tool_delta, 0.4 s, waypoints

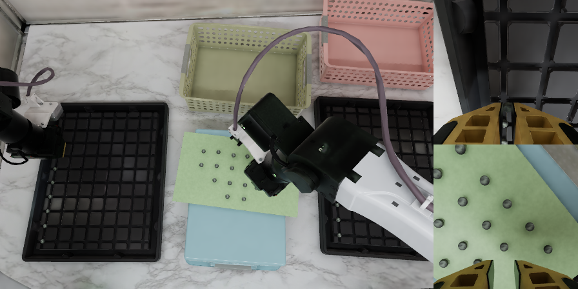R 83 566 138, -15 97 17, 74 0 67, 18. L -381 656 201, 0 100 -1, 100 0 -1, 7. Camera 694, -1 95 32, 100 1 0

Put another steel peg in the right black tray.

R500502518502496498501 L500500500500500500495
